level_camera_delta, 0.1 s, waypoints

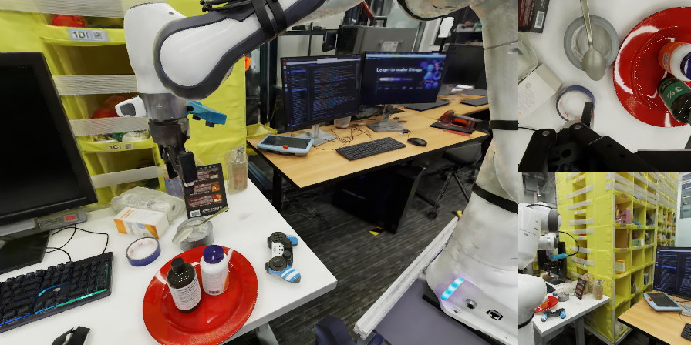R -179 296 465, 0 100 0, 62 0 -79, 88. Camera 533, 0 49 87, 100 0 0

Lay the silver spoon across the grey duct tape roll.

R502498500500498500499
